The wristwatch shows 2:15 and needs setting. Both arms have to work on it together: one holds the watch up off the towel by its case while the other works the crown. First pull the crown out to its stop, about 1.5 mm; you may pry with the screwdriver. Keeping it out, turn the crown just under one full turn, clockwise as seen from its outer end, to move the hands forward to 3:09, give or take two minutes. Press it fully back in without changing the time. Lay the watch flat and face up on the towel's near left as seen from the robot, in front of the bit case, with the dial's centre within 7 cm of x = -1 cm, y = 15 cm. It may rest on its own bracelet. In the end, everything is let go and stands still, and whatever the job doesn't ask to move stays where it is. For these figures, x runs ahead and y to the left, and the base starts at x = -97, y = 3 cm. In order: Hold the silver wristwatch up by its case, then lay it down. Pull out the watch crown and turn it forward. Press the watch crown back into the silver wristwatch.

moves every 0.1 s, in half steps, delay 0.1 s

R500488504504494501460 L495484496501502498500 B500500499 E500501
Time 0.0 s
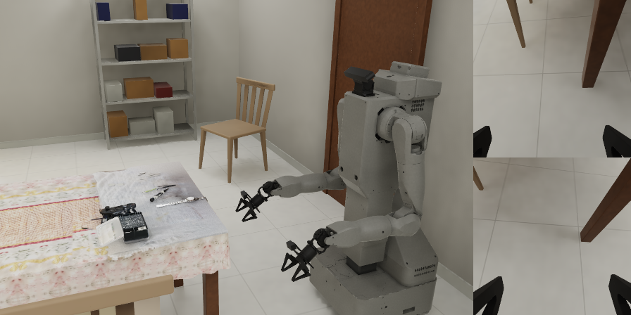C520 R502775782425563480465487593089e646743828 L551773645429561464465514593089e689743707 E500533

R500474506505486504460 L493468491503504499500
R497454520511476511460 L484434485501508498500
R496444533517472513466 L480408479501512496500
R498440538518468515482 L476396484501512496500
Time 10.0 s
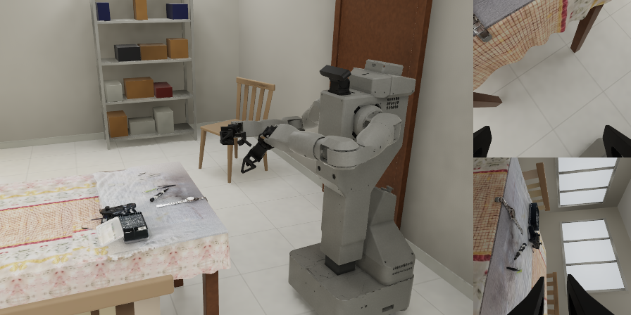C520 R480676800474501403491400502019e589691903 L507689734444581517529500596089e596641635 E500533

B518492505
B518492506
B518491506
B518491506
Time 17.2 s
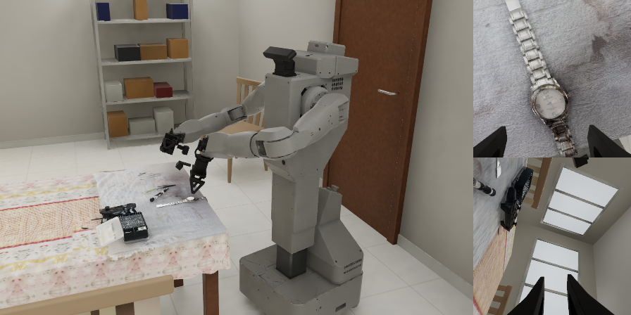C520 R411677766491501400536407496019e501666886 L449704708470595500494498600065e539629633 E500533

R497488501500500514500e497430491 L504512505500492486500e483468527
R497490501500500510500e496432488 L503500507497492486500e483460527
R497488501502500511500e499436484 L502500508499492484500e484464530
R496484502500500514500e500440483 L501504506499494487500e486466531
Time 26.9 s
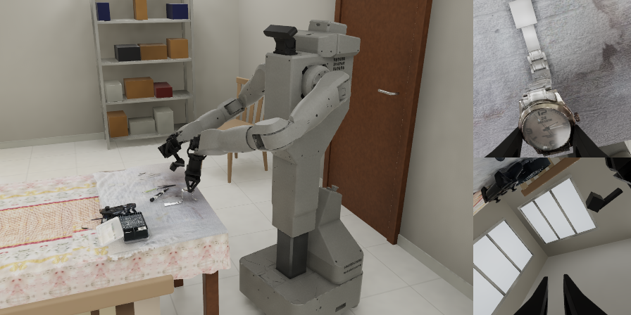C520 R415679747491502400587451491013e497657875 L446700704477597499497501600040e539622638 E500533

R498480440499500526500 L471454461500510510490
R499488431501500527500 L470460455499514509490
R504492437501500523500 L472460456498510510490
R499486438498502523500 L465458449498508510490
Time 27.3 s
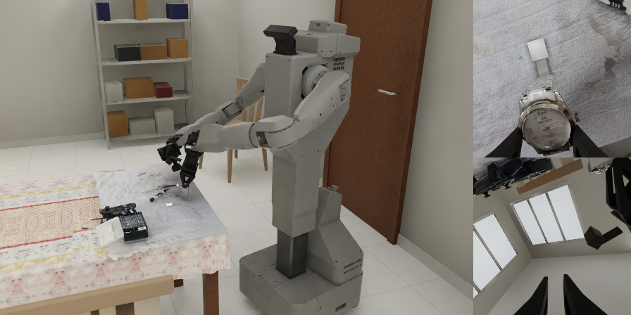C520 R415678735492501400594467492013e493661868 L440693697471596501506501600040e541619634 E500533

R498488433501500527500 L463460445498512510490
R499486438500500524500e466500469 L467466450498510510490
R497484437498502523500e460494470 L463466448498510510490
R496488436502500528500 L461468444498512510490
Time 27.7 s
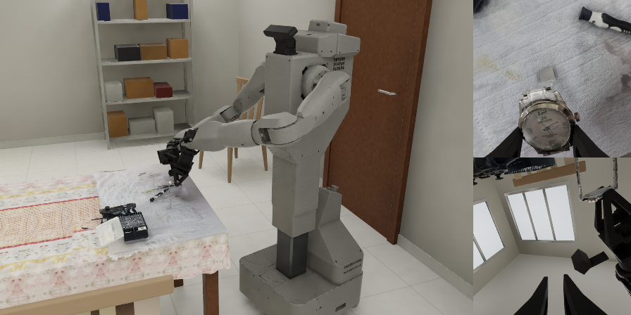C520 R418679723492501400598483492013e489664860 L434688689464593503515502599040e543615632 E500533

R489484446502500526500 L465472449499510509490
R489478439497502525500e456488465 L466472444499508509490
R499490428501500527500e450482463 L461472441498512510490
R499492438503500527500 L465476449496510509490
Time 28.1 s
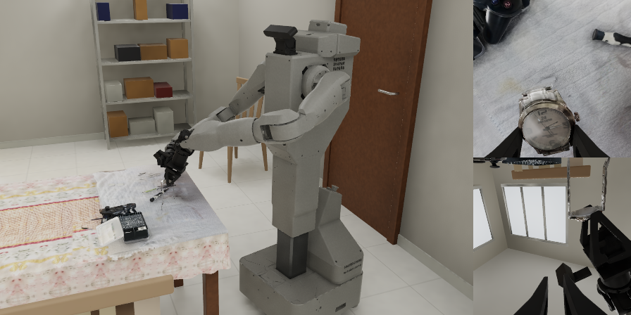C520 R419680710493502400600501493013e483664854 L427684679459591507524504597040e544612630 E500533

R482474439499502529500 L461474444498508510490
R487478430498502530500e438468459 L457470443499512512490
R498492436500500522500e423444471 L462472449498510510490e501492498
R498488433502498528500e402416469 L468472458496506509490e503502499
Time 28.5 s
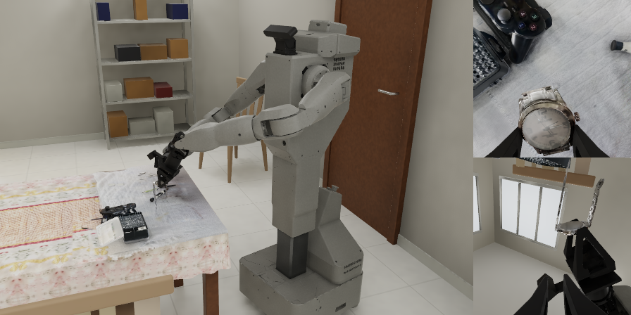C520 R417679701492501400598516492013e476662848 L420681670455589508530507595040e544608629 E500533

R478474426501502537500e375386455 L478480472501506506490
R469470430501504537500e373378448 L491498482501506503490
R475476420501502540500e369366433 L494494488
R478482416502502543500e368356420 L491484496e502510501
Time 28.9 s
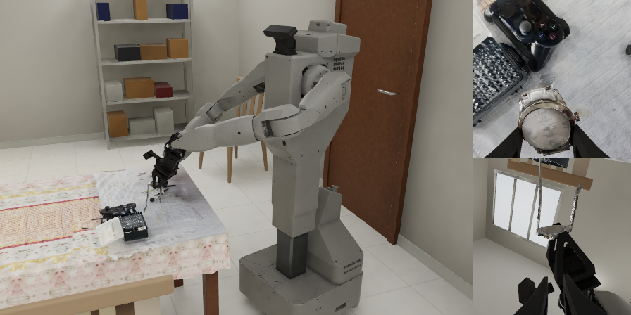C520 R418679692492501400596526493013e465654843 L417680664452587509534509594040e544609629 E500533

R474482419504502544500e366346412 L493484500e503512502
R470478421502502543500e370342407 L499494502
R465476427502504543500e378346406 L506506499
R463476441501504540500e394360417 L504504498
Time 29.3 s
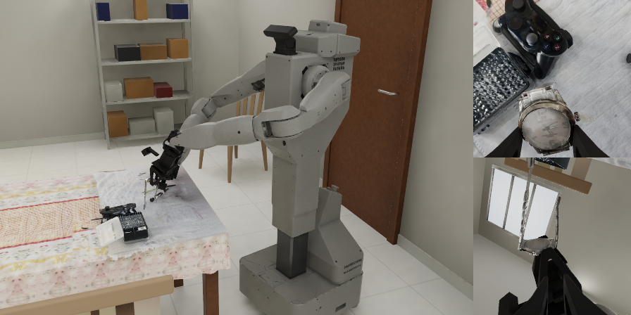C520 R419680686493502400594533494013e457646838 L416678664451587509534510594040e544610629 E500533

R464476446501504537500e405368419 L500494500
R464474451502502536500e414376424 L497492501
R462474457502502533500e424384428 L498494499
R462472459500502532500e433392432 L498496499
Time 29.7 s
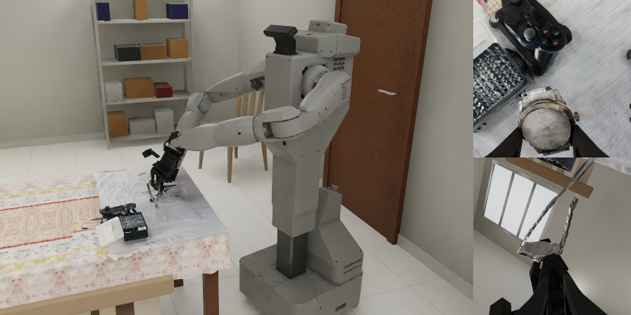C520 R419681681492502400592540494013e451639832 L416678664451587509534509594040e545610629 E500533

R466472462499502529500e441402435 L500496500
R471470465500502524500e451414441 L500496500
R475470473499502519500e465434456 L498496499
R479470481498500513500e477454470
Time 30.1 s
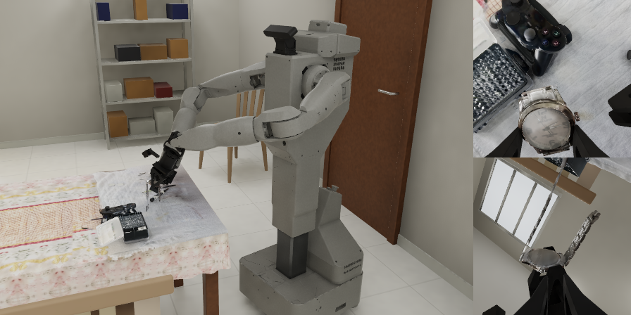C520 R416681678491502400587548493013e445630826 L416678664451587509534509594040e545610629 E500533

R487470486497500508500
R495480494
hold
L500496500
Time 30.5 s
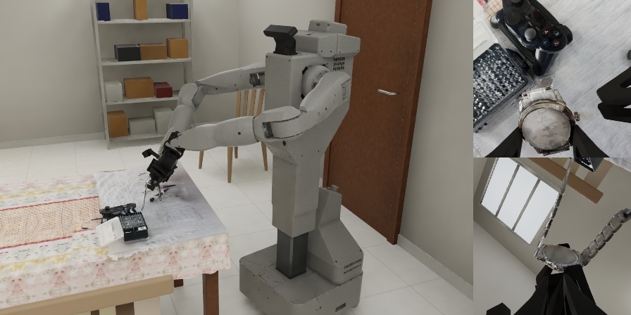C520 R414677675491500400585552492013e442625822 L416678664451587509534509594040e545610629 E500533

hold
R500496500
hold
R500496500
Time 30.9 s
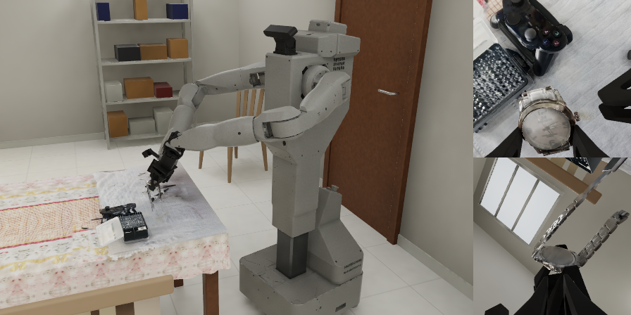C520 R414677675491500400585552493013e442625822 L416678664451587509534509594040e545610629 E500533

hold
hold
hold
hold
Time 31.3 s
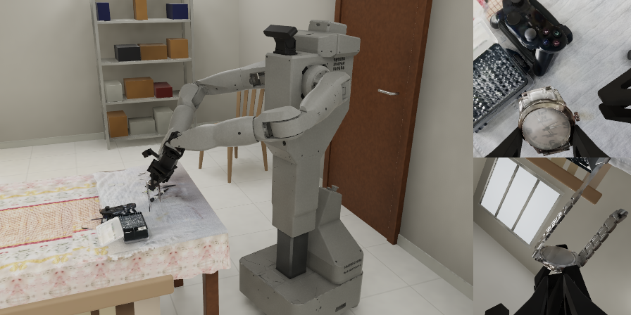C520 R414677675491500400585553492013e442625822 L416678664451587509534509594040e545610629 E500533

hold
hold
hold
hold
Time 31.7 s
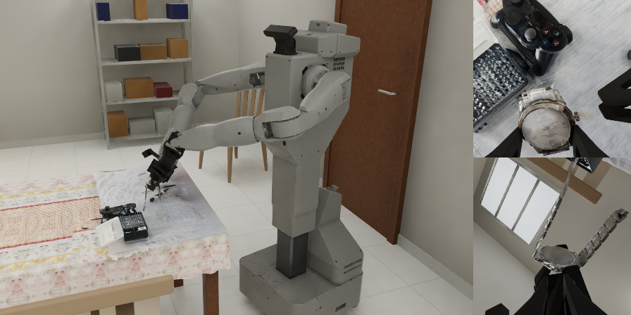C520 R414677675491500400585553492013e442625822 L416678664451587509534509594040e545610629 E500533

hold
hold
hold
hold
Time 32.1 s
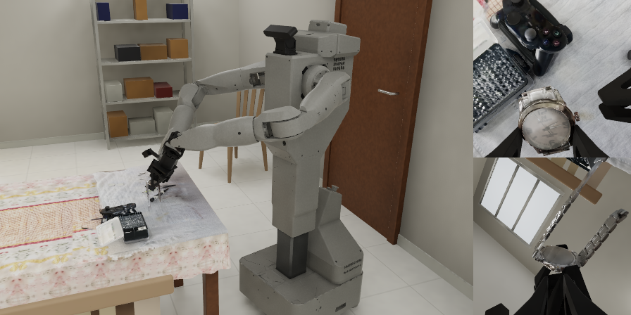C520 R414677675491500400585553492013e442625822 L416678664451587509534509594040e545610629 E500533

hold
hold
hold
hold
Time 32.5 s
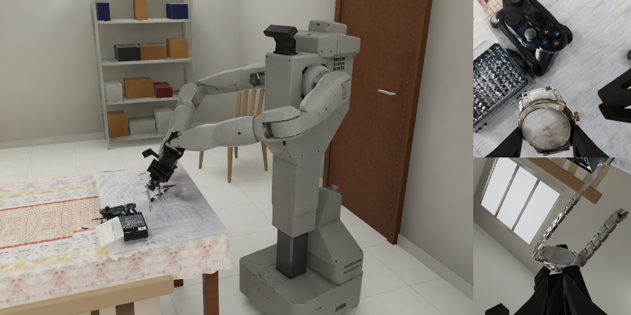C520 R414677675491500400585553492013e442625822 L416678664451587509534509594040e545610629 E500533

hold
hold
hold
hold
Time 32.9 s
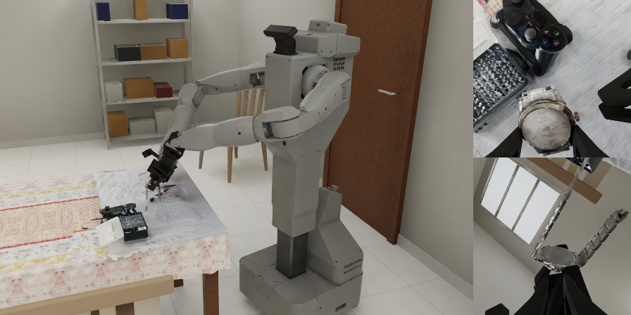C520 R414677675491500400585553492013e442625822 L416678664451587509534509594040e545610629 E500533

hold
hold
hold
R501496496
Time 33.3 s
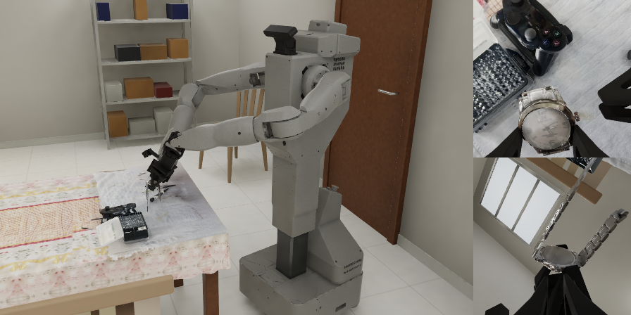C520 R414677675491500400585553492013e442625822 L416678664451587509534509594040e545610629 E500533

R501494491
R500494486
R501492481
R501492481
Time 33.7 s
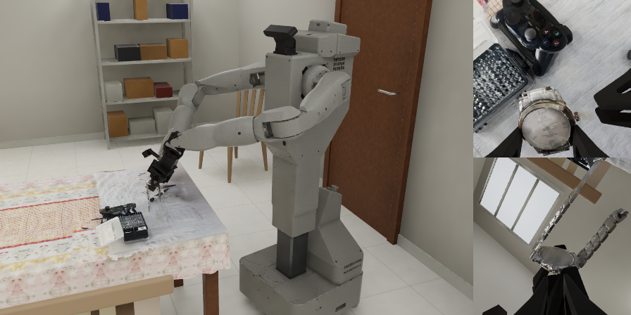C520 R414677674491500400585553493013e442625821 L416678664451587509534509594040e545610629 E500533

R499492487
R496492488e505508496
R495492487e505510496
R498498492
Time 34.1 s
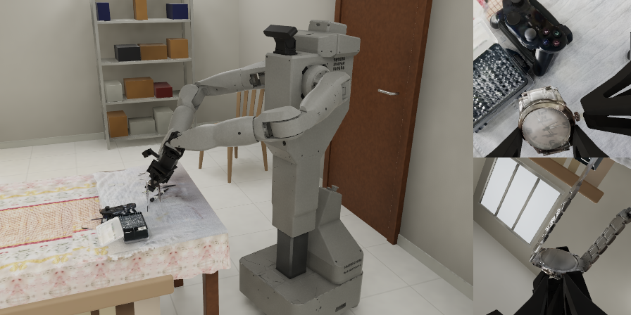C520 R414675671491499400585553492013e442626820 L416678664451587509534509594040e545610629 E500533

R506506499
R504502501 L499496502
L499496502
hold
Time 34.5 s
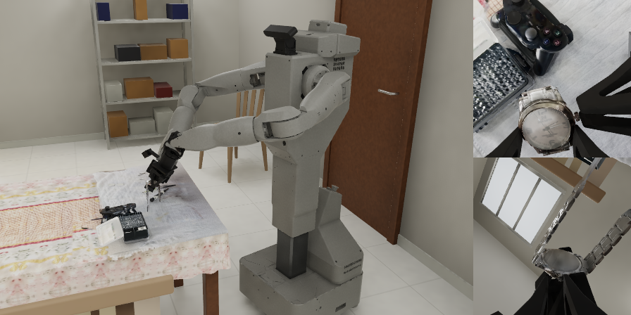C520 R414676671490499400585552491013e442627819 L416678664451587509534509594040e545610629 E500533

L500496500
L500496500
L500496500
L500496500
L500496500
L500496500
L500496500
L500496500
L500496500
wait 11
R501498498
R502500497
R501500496
R501496491
R500494493
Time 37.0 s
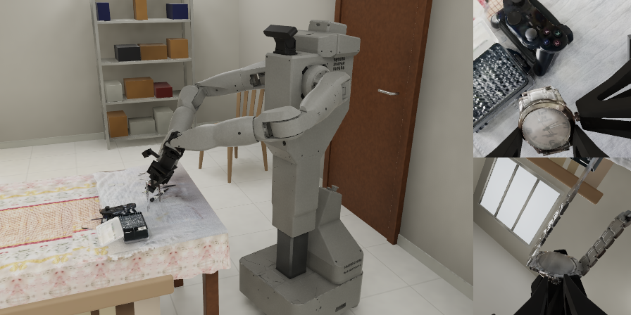C520 R414677671491500400585552492013e442627819 L416678664451587509534509594040e545610629 E500533

R499494497
R498494499
R498494499
R498496499
hold
hold
R500496500
hold
hold
hold
R500496500
R500496500
L500496500
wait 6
R500496500
hold
hold
hold
hold
R500496500500500500487
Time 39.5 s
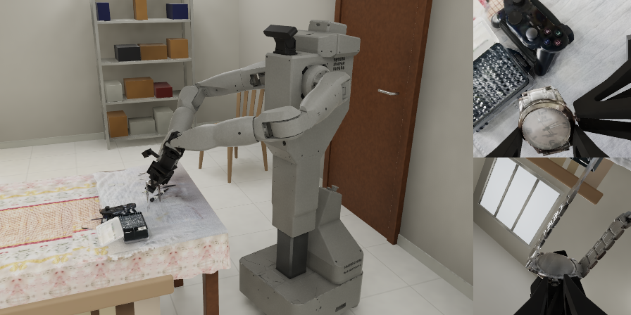C520 R414677670491500400585552492013e442627818 L416678664451587509534509594040e545610629 E500533

R500496500500500500487
R500498500500500500495
R500496500500500500495
R500496500500500500495
R501496506
R499496512
R500498514
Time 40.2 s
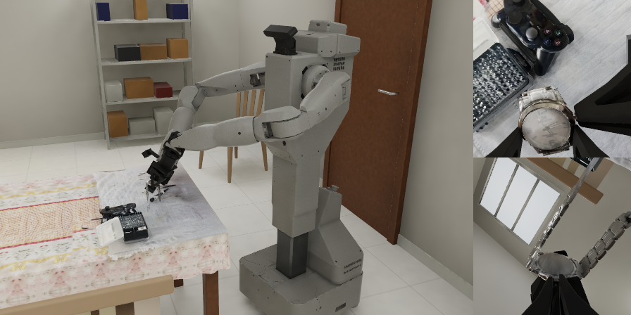C520 R414677670491500400585552492006e442627819 L416678664451587509534509594040e545610629 E500533

R500498517
R500498514 L498496499
R498496513
R497496508 L498496496
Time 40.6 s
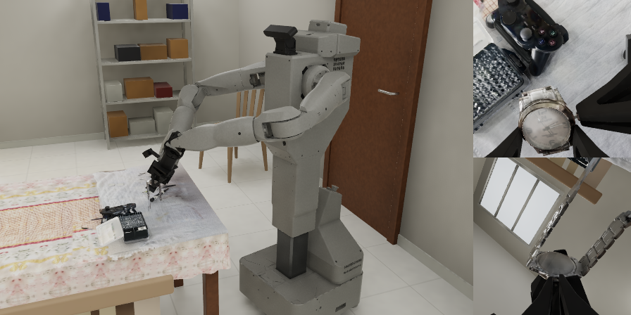C520 R415677672491500400585552493006e442626820 L417679666452587511535508593040e545610629 E500533

R498496506 L497496493
R498496506 L498496492
R499498504 L499496494
R498498503 L499496494
R498496503 L497496493
R498496503 L497496493
R499498504 L499496494
R501498503 L500496493
L500496493
L500496493
R499498502497500462495 L500496493
R499498502495500423495 L500496493
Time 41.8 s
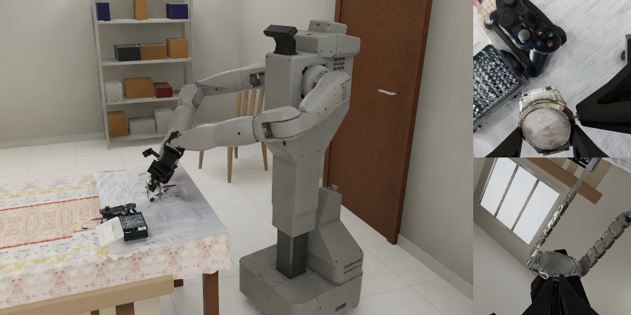C520 R414677673491501400589545492006e442627821 L416678666451587511535508593040e544610629 E500533

R501498503492500407495e526552523 L500498493
R502500504490500398495e533564526 L501498496
R505506506488500387495e533564523 L504500498
R507510507488500384495e529552518 L506504499
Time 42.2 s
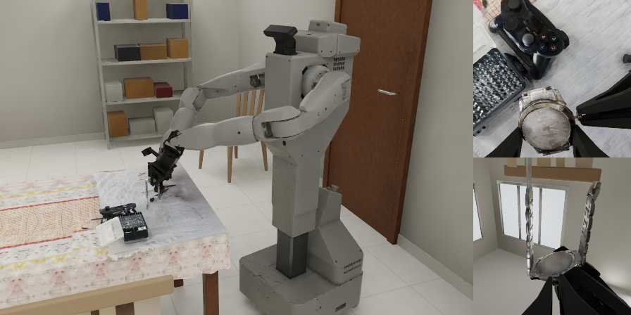C520 R414676672491501400600498491006e445632823 L415677665450586511534508593040e544610629 E500533

R507508507488500384495e527544514 L503502499
R505504506489500383495e525540513
R505504506488498384495e526538511
R505504506488498387495
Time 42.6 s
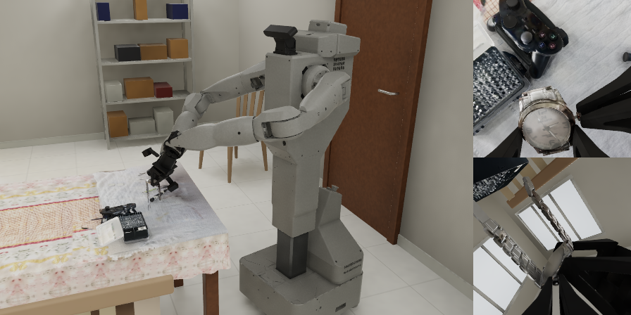C520 R414676672490501400576435492006e449639825 L416678666451586511535508593040e544610629 E500533

R508504503488498392495
R508504503488498394495
R508504503490500398495
R508504503490500403495
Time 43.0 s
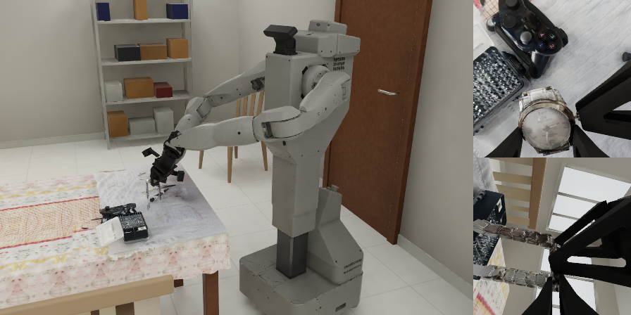C520 R415676672490501400505400499006e453645826 L416678666451586511535508593040e544610629 E500533

R505504503490498403495 L499498497
R506502502488498404495e525532503 L501498496
R508500503489498410495e525532503 L499496497
R509502501492500441495 L499496497
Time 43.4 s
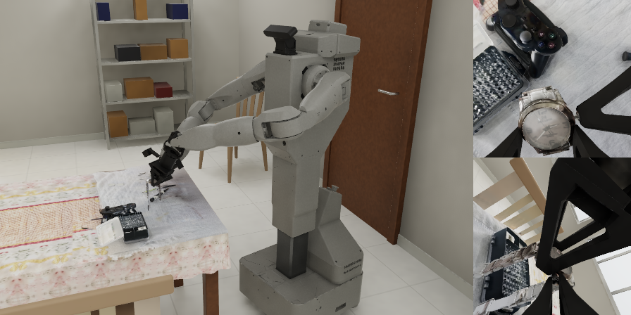C520 R415676672490502400450413503006e456649826 L416678666451587511535508593040e544610629 E500533

R508502503492500438495 L499496497
R503500502491500425495 L499496497
R503498502492500445495 L499496497
R503500502494500442495 L498494496
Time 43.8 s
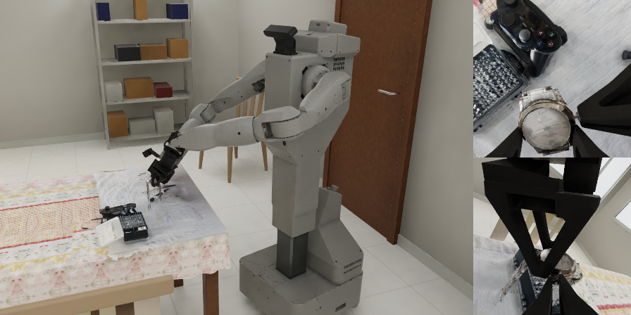C520 R415677673490501401417445508006e459653826 L416678666451587511535508593040e544610629 E500533

R502500501491498421495 L498494496
R502498501489500410495 L498494496
R504498501489500407495e532536496 L498494496
R504498501489500407495e536540493 L498494496
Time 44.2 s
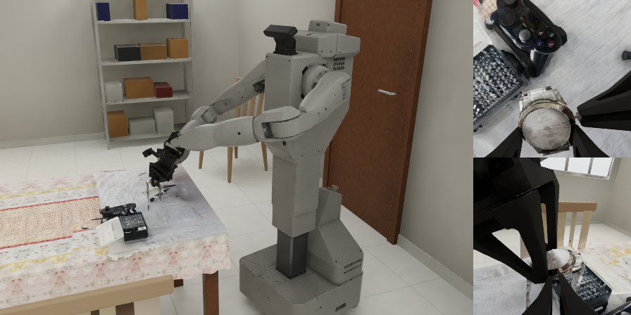C520 R415676673491502400401506510006e462658826 L416678666451586511535508593040e544610629 E500533

R506504502491500408495 L501496496
R507504500489500410495 L501498496
R504500501488500412495 L499496497
R507500500489500410495 L499496497
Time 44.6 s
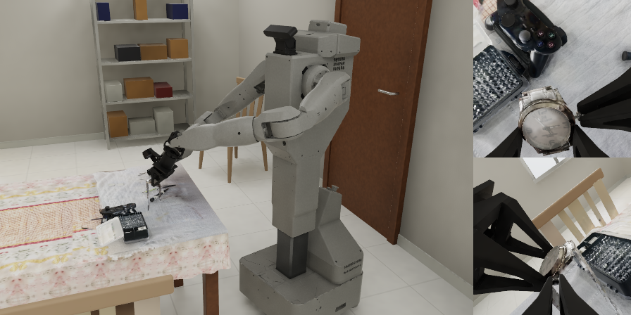C520 R414676673491502400426567508006e468664824 L416678666451587511535508593040e544610629 E500533

R504502501491500411495 L499494494
R504502501491500411495e549544478 L499496497
R504500501491502411495e558550472 L498496496
R508502498488502409495 L499496494
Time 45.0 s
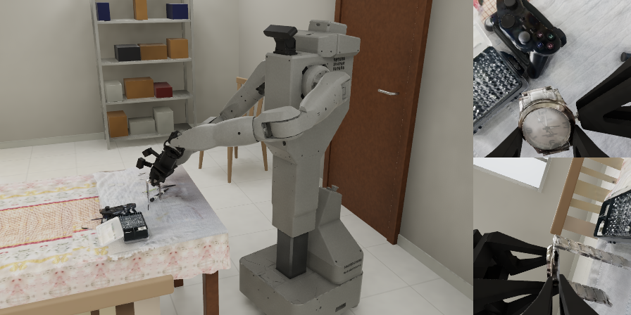C520 R414676673491503400483598504006e475671820 L416678666451586511535508593040e544610629 E500533

R509506497488502409495 L502498494
R506500499491500408495e666598359 L498494496
R504500498493500444495e649586370 L498494496
R504502501493500461495e626568388 L498496496
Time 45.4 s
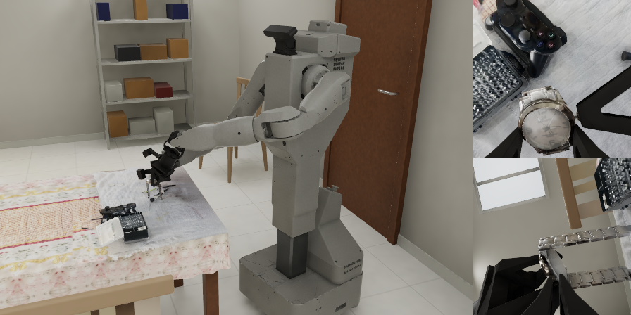C520 R414676673491503400524597501006e484679814 L416678666451586511535508593040e544610629 E500533

R508508503494502469495e601550414 L502498497
R509508504494502477495e573532441
R509504501495500487495e543516469
R507500500496500495495 L498494499
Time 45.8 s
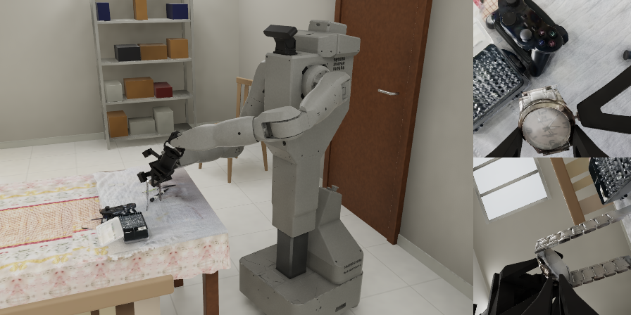C520 R415678672491502400538593499006e497686802 L417679665452587510535508593040e544610629 E500533

R501496503 L496492499
R499494504 L494490501
R499494504 L493490503
R499494504 L494490501
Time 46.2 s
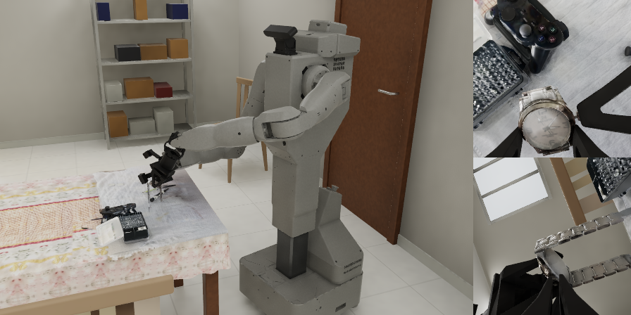C520 R415678672491502400538592499006e498687801 L417679665453587510535508593040e545610629 E500533

R499494504 L494490501
R499494504 L494490501
R499494504 L494490501
R499494504 L494490501
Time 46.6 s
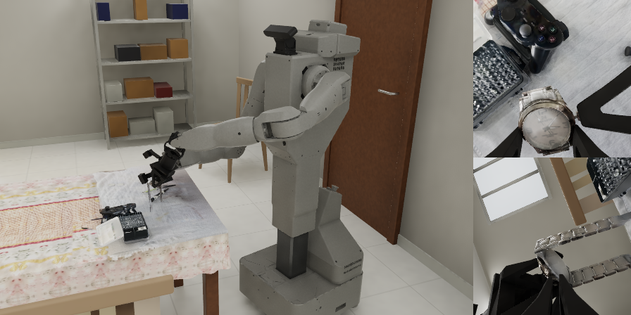C520 R415678672491502400538592499006e498687801 L417679665453587510535508593040e545610629 E500533

R499494504 L494490501
R499492504 L494490501
R499494504 L494490501
R499494504 L494490501
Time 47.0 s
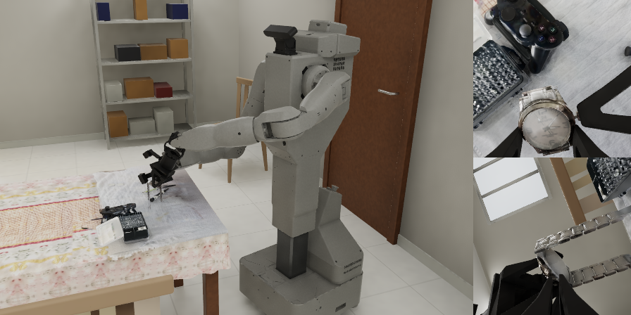C520 R415678672491502400538593499006e498687801 L417679665453587510535508593040e545610629 E500533

R501494503 L494490501
R499494504 L494490501
R499494504 L494490501
R501494503 L494490501
